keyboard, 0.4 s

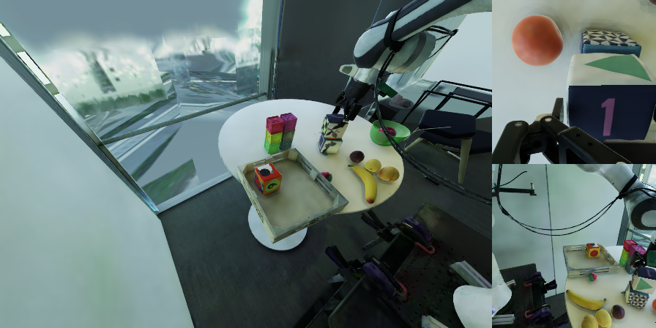R 391 368 610, -17 99 1, -9 -1 -100, 87. Camera 516, -1 72 69, 100 1 0

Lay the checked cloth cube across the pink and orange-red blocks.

> f1
